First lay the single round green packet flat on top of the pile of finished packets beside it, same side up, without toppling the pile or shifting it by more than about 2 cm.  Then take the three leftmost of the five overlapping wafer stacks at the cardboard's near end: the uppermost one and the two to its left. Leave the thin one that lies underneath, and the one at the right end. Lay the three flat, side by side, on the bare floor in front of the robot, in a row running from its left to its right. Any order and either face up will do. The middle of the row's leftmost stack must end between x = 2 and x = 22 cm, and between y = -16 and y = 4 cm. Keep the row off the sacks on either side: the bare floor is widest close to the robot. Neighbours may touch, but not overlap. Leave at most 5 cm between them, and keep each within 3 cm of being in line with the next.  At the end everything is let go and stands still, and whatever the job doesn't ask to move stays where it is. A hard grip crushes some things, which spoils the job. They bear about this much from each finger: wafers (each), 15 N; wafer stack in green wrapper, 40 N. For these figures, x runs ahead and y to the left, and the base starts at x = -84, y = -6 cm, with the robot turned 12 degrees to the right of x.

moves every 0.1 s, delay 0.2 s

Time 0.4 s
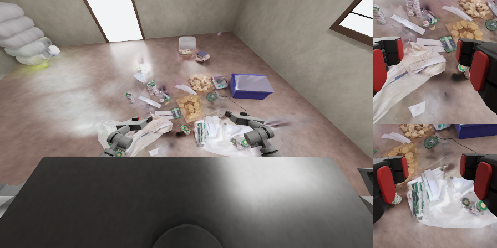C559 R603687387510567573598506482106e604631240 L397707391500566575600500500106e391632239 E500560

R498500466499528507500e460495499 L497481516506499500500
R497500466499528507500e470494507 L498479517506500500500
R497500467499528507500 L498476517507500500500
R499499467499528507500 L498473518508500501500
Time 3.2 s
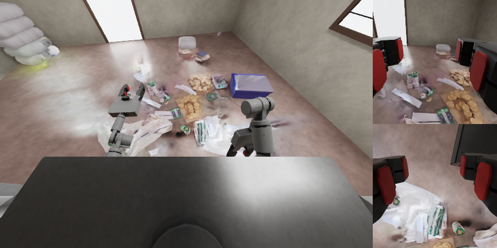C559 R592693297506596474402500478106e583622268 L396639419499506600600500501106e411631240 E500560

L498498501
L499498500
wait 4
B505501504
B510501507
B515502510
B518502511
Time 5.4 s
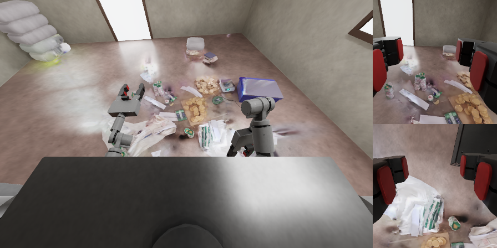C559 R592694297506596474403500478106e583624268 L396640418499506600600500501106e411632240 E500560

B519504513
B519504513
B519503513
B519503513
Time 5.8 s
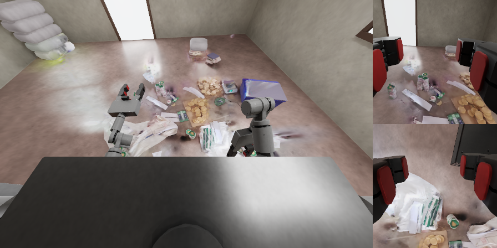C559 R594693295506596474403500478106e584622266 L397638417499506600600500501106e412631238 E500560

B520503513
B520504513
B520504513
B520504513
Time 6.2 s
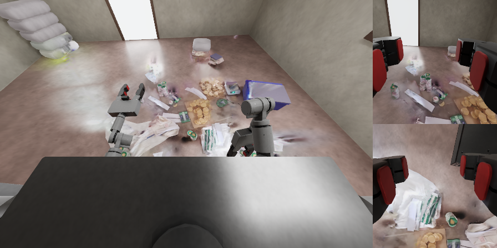C559 R593691298506596474402500478106e583621269 L397636421500506600600500500106e411629242 E500560

B519504513
B519504514
B519504513
B519504513
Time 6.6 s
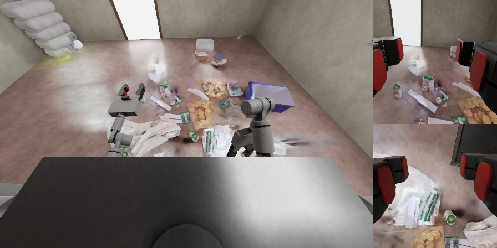C558 R595692299506596474403500477106e586621270 L398637420499506600600500501106e414629241 E500560

B520504513
B520504513
B520504513
B520504513
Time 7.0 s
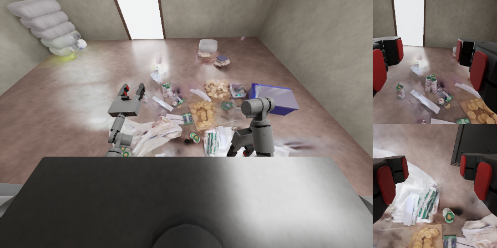C559 R594691298506596474402500478106e585621269 L398636421500506600600500500106e412629242 E500560

B520503513
B520503513
B519503513
B519504513
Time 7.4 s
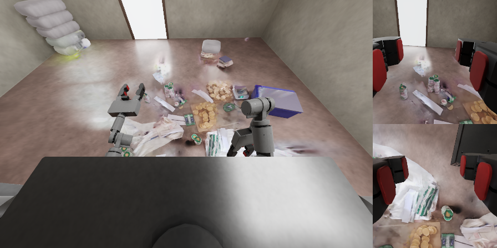C560 R591693294506596474402500478106e581623265 L395639417500506600600500500106e409631238 E500560

B519504513
B520504513
B520504513
B520504513
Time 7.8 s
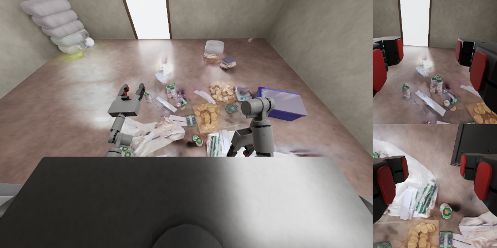C559 R592694296506596474402500478106e583624267 L396640418499506600600500501106e410632239 E500560

B520504513
B520504513
B520503513
B520503513
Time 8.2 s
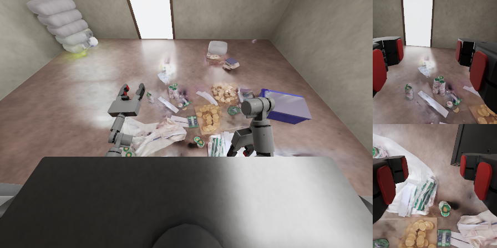C559 R594692300506596474403500478106e585622271 L398637422499506600600500501106e413630243 E500560

B520503514
B519504513
B519504513
B519504513
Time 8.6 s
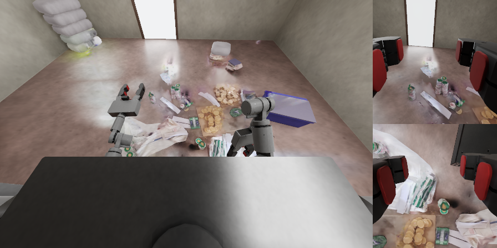C559 R595693295506596474403500478106e586623266 L399639416499506600600500501106e414631237 E500560

B520504513
B520504513
B520504513
B520503513
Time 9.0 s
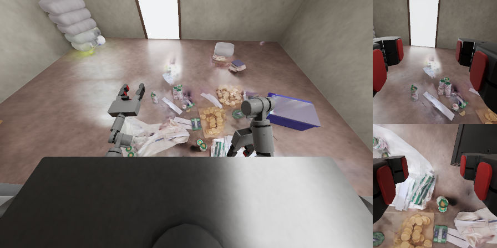C559 R592693298506596474402500479106e583623269 L397639422500506600600500500106e410631243 E500560

B520503513
B520503513
B520504513
B520504513
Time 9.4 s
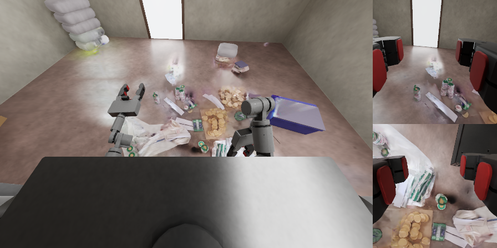C559 R592692297506596474402500478106e583622268 L397637420500506600600500500106e411630241 E500560

B520504513
B520504513
B520503513
B520503513
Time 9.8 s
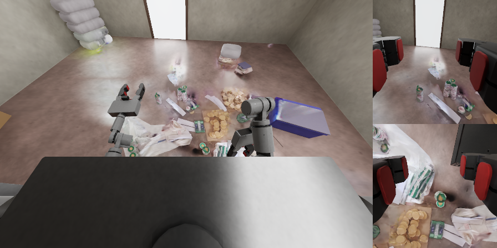C559 R591690299506596474402500478106e582619270 L395635421499506600600500501106e410627242 E500560

B519503513
B519504513
B519504513
B520504513
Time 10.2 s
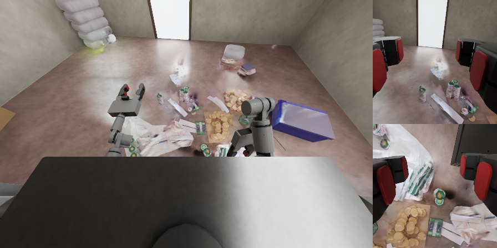C559 R592689298506596474403500478106e582618269 L395634420499506600600500501106e410626241 E500560

B520504513
B520503513
B520503513
B520503513
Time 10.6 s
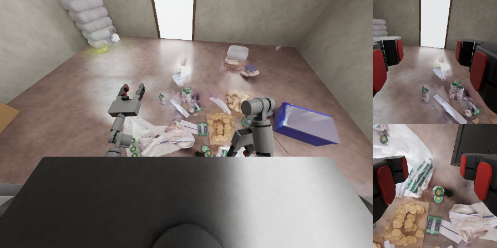C559 R593694299506596474403500478106e584623269 L397639420499506600600500501106e412632241 E500560

B520503513
B520504514
B520504513
B520504513
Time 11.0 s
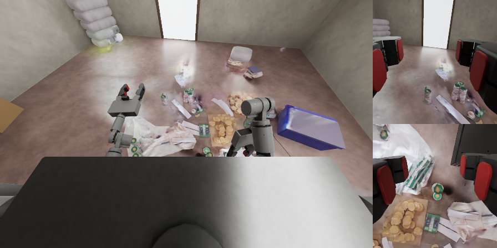C559 R596692302506596474403500477106e587622272 L399638422498506600600500502106e415630243 E500560

B520504513
B520503513
B520503513
B520503513
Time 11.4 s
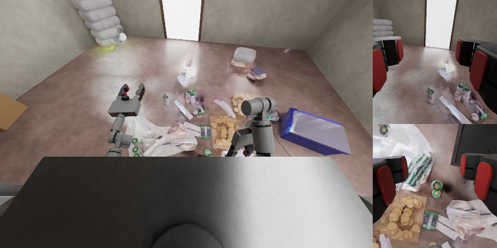C559 R594692297506596474402500479106e584621268 L399637421500506600600500500106e412630242 E500560

B520503513
B520504513
B520504513
B520504513
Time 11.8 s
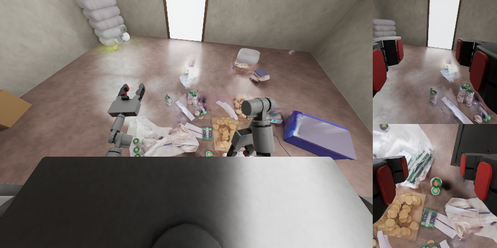C559 R589691298507596474403500477106e580621269 L391636418498506600600500502106e408629239 E500560

B520503513
B520503513
B520503513
B520503513
